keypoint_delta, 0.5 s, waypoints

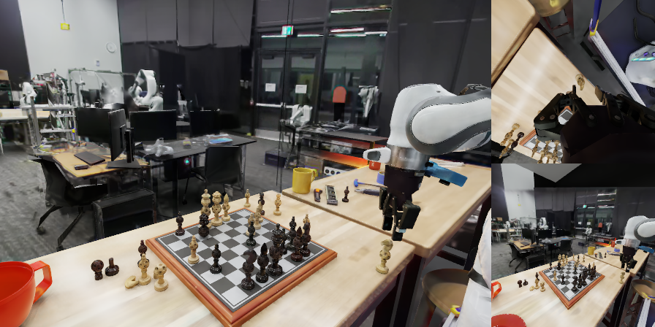R 371 305 589, 0 100 -2, -6 -2 -100, 46. Camera 418, 1 25 97, 100 -5 0

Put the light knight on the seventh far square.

R497534502500500498501501507
